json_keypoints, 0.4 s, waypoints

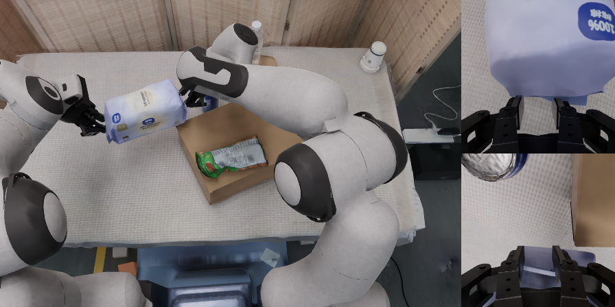R 580 64 192, 2 52 -85, -95 -27 -19, 30. L 492 302 196, 12 -42 -90, -95 -30 2, 30. Camera -17 -47 1121, 40 -2 -92, -2 -100 2
{"right": {"points": [577.3, 1.1, 294.2, 603.2, 70.4, 196.4, 556.0, 57.0, 187.2]}, "left": {"points": [477.5, 352.5, 304.3, 468.0, 294.3, 196.8, 515.6, 309.4, 196.1]}}

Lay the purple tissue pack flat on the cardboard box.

{"right": {"points": [564.3, -29.2, 315.6, 585.2, 44.7, 220.1, 538.3, 29.6, 211.2]}, "left": {"points": [481.1, 276.6, 324.1, 471.3, 216.6, 217.6, 519.4, 231.4, 216.8]}}
